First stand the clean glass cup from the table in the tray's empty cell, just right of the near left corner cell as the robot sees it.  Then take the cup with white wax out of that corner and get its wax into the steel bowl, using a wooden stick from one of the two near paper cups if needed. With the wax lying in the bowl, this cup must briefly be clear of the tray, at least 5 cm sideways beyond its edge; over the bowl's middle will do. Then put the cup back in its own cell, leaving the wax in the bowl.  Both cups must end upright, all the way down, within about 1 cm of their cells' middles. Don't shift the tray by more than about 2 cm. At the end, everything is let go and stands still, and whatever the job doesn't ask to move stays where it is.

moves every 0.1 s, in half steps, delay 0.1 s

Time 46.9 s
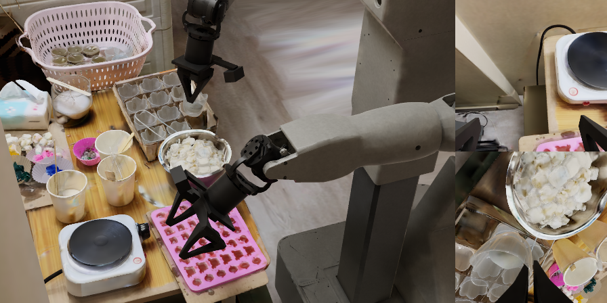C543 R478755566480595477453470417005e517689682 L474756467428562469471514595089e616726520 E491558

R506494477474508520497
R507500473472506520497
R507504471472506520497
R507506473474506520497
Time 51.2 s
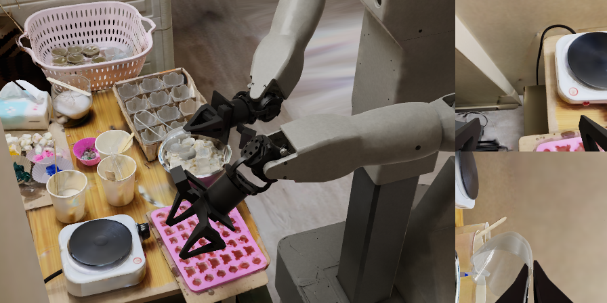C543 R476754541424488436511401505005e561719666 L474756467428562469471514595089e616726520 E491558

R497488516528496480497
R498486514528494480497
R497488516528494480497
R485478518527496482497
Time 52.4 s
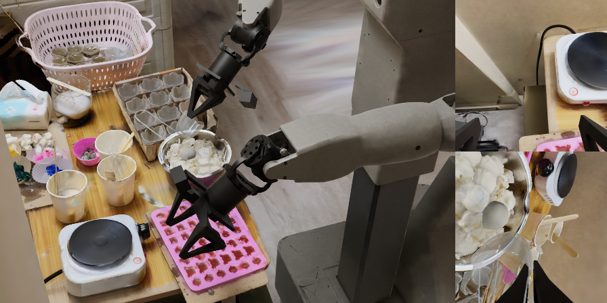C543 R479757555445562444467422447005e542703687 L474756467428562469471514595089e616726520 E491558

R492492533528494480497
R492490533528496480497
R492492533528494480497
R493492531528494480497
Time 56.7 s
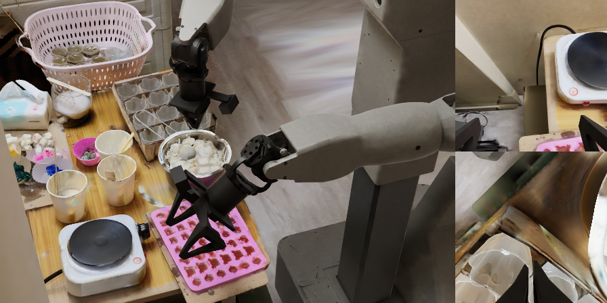C543 R480783576503600503457504410004e520699670 L474756467428562469471514595089e616726520 E491558

R502512502
R504508503500498502514
R503506505500498502507
R501504504
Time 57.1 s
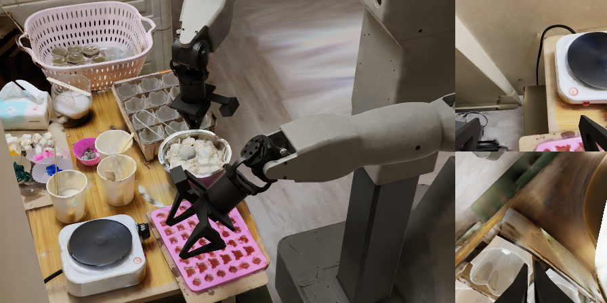C543 R480784576503600504457504410012e520699670 L474756467428562469471514595089e616726520 E491558

R500502500
R500498500
R500496500
R500478502
R498462502
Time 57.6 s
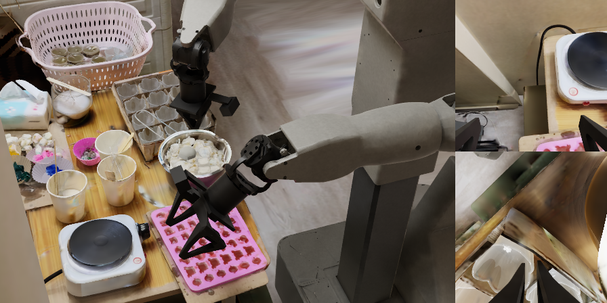C543 R481783576502600503458504410011e520698671 L474756467428562469472514595089e616726520 E491558

R501446506500500498510
R506440511500502500510
R505436521500500502535
R505442529500500500530
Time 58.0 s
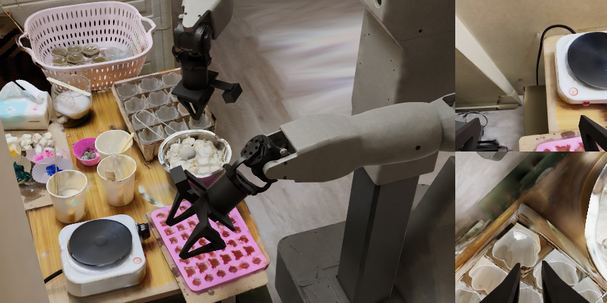C543 R482772578502600503458504409033e519695675 L474756467428562469471514595089e616726520 E491558

R506450536500500500540
R507452534500500500532
R506464527502500500530
R503476517500500500516
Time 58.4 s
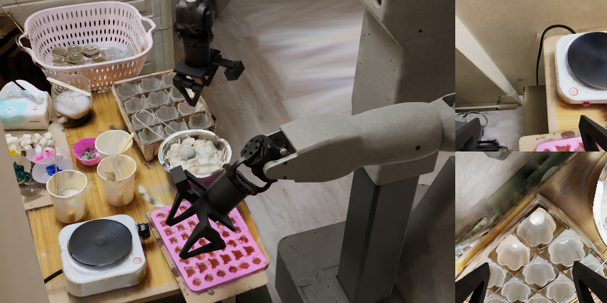C543 R483763584502600504458504409084e519691682 L474756467428562469471514595089e616726520 E491558

R503488509500500500507e492482511
R501496504e491486505
R498496500
hold
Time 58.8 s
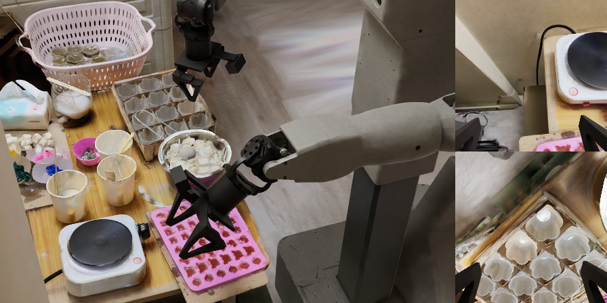C543 R483762585503600504458505410090e518689684 L474756467428562469472514595089e616726520 E491558

hold
hold
hold
hold
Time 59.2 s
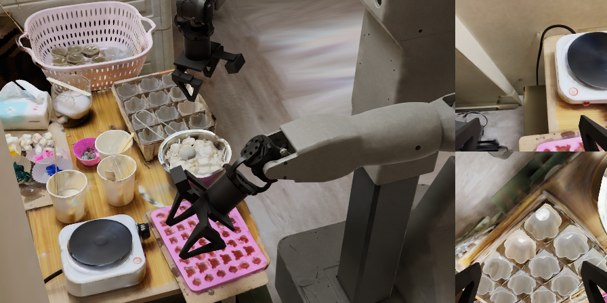C543 R483762585502600504458505410090e518689684 L474756467428562469471514595089e616726520 E491558

hold
hold
hold
hold
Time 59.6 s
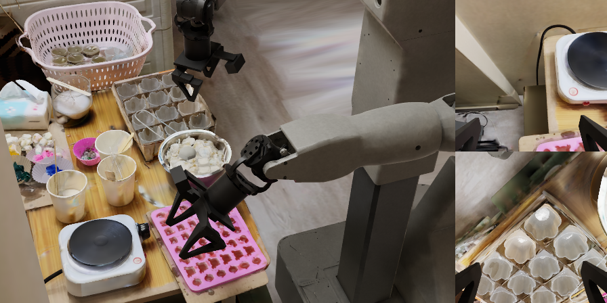C543 R483762585502600504458505410090e518689684 L474756467428562469471514595089e616726520 E491558

hold
hold
hold
hold
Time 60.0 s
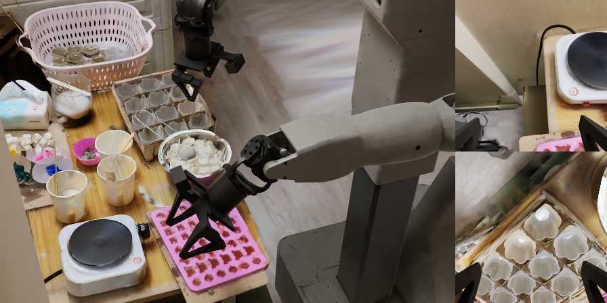C543 R483762585502600504458505410090e518689684 L474756467428562469471514595089e616726520 E491558

done
